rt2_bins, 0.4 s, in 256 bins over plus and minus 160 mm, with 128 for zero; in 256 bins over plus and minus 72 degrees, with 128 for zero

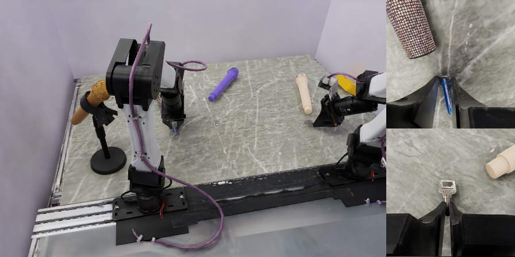R 219 -293 30, 59 54 -60, 66 -75 -4, 6. L 309 197 21, 48 -9 -87, -19 -98 0, 19. Camera -489 273 687, 75 -13 -65, -18 -98 -1

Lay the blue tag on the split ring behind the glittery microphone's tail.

0 128 128 123 128 128 128 255 129 128 128 128 128 128 215
